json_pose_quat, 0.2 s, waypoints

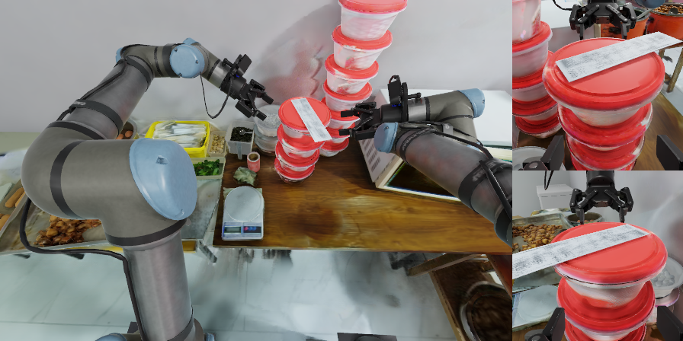R 618 -243 319, 24 89 -39, 97 -26 0, 88. L 679 -16 322, -21 -82 -53, -97 25 -1, 88. Camera 80 -4 767, 60 4 -80, 4 -100 -2
{"right": {"position": [0.618, -0.243, 0.319], "rotation": [0.336, -0.661, -0.509, -0.438], "gripper": 0.088}, "left": {"position": [0.679, -0.016, 0.322], "rotation": [0.383, 0.533, -0.693, 0.298], "gripper": 0.088}}

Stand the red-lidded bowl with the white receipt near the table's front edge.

{"right": {"position": [0.618, -0.239, 0.315], "rotation": [0.337, -0.662, -0.507, -0.437]}, "left": {"position": [0.678, -0.017, 0.319], "rotation": [0.384, 0.534, -0.691, 0.299]}}
